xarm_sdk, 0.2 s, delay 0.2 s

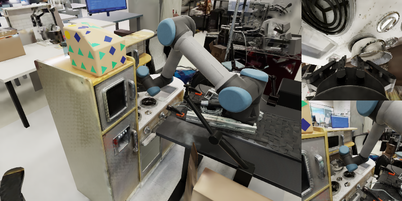R 739 -65 138, 50 -41 -76, 63 78 0, 35. Camera -86 940 869, 48 -69 -54, -82 -57 0
arm.set_servo_cartesian([738.6, -65.0, 138.2, 180.0, 40.1, 141.0])
arm.set_gripper_position(354)

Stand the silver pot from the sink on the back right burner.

arm.set_servo_cartesian([724.1, -53.9, 161.6, 180.0, 40.1, 141.0])
arm.set_gripper_position(355)
